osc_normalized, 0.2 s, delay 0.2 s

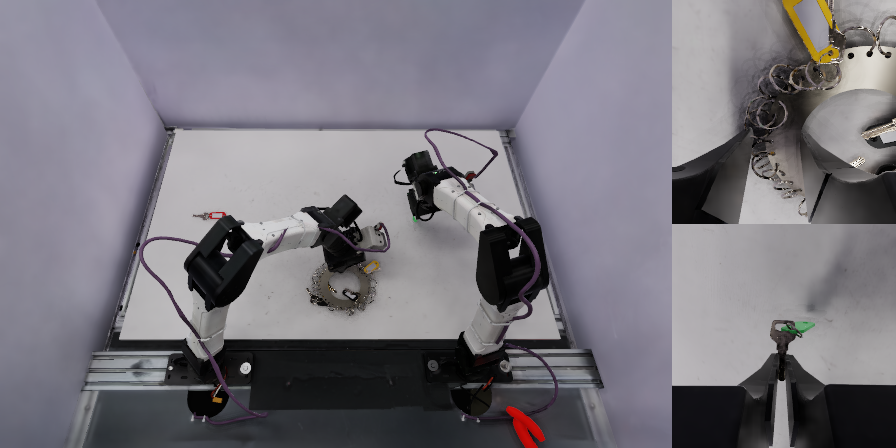R 401 -219 95, 41 -29 -86, -91 -22 -36, 9. L 273 -10 18, 6 -41 -91, -99 -17 1, 41. Camera -163 4 964, 51 0 -86, -1 -100 0

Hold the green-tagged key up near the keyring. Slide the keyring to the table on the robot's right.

[0.017, 0.001, 0.027, 0.158, -0.062, 0.032, 0.95, 0.017, -0.018, 0.000, 0.027, 0.024, 0.221, 1.00]
